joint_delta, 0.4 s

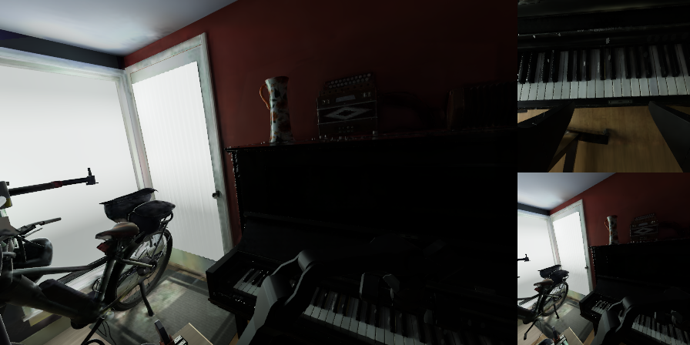R joints -39 126 121 -66 -22 -43, 428 -267 146, 47 9 -88, 14 -99 -3, 86. Camera -120 -323 630, 73 66 -20, 65 -75 -10

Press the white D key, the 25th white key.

done
